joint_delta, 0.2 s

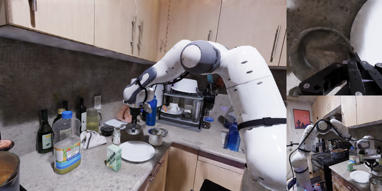R joints -8 26 -9 -104 3 133 -59, 637 -197 94, 6 -6 -100, -63 77 -8, 4. Camera 96 488 470, 57 -81 -16, -81 -58 7

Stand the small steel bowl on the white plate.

R525424498393481526548497
